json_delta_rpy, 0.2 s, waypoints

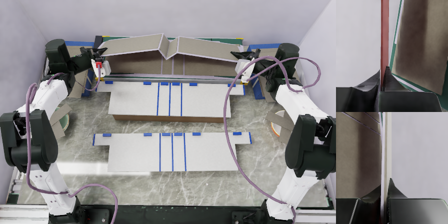R 553 -220 201, 49 86 -17, 51 -12 85, 2. L 572 246 192, 60 -77 -22, -52 -16 -84, 2. Camera 6 6 914, 41 1 -91, 2 -100 0

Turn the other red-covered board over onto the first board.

{"right": {"position": {"x": 11.9, "y": -22.3, "z": -6.3}, "rotation": {"roll": -2.1, "pitch": 1.4, "yaw": -7.1}, "grip": 0.00}, "left": {"position": {"x": -2.4, "y": 0.4, "z": 4.9}, "rotation": {"roll": -1.2, "pitch": -0.1, "yaw": -0.7}, "grip": 0.00}}
